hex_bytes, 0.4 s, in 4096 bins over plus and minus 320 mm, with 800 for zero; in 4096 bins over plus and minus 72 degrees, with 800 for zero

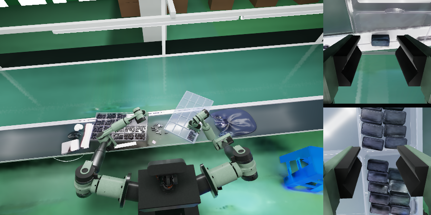R 238 1303 654, 9 96 26, 85 6 -52, 37. L -202 1298 806, 1 90 43, -100 0 2, 37. Camera 1361, -2 83 56, 100 3 0

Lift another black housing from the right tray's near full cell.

8048038157DF80A8327E78008008008008008007B4
